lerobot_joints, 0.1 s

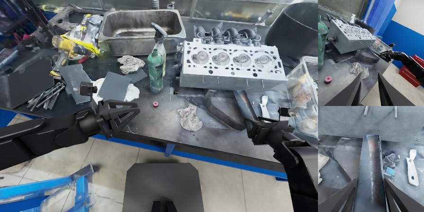R joints 29 15 -23 -124 -25 12 41, 396 -331 98, 85 3 -52, 4 -100 1, 50. L joints 24 -64 -66 126 72 -10 7, 383 96 216, 39 -92 -6, -81 -37 45, 29. Torso joints 13. Base. Camera 219 24 515, 50 0 -87, 0 -100 -1
{"right_j1.pos": 29.3, "right_j2.pos": 15.5, "right_j3.pos": -22.5, "right_j4.pos": -123.6, "right_j5.pos": -25.2, "right_j6.pos": 11.5, "right_j7.pos": 40.8, "right_grip.pos": 50, "left_j1.pos": 23.9, "left_j2.pos": -64.3, "left_j3.pos": -65.7, "left_j4.pos": 126.4, "left_j5.pos": 72.3, "left_j6.pos": -9.6, "left_j7.pos": 6.7, "left_grip.pos": 29, "t1.pos": 13.0, "forward.pos": 0.0, "left.pos": 0.0, "turn_left.pos": 0.0}

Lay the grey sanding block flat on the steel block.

{"right_j1.pos": 27.8, "right_j2.pos": 13.8, "right_j3.pos": -19.5, "right_j4.pos": -123.7, "right_j5.pos": -23.1, "right_j6.pos": 11.5, "right_j7.pos": 40.3, "right_grip.pos": 9, "left_j1.pos": 23.9, "left_j2.pos": -64.3, "left_j3.pos": -65.7, "left_j4.pos": 126.4, "left_j5.pos": 72.3, "left_j6.pos": -9.6, "left_j7.pos": 6.7, "left_grip.pos": 30, "t1.pos": 13.0, "forward.pos": 0.0, "left.pos": 0.0, "turn_left.pos": 0.0}
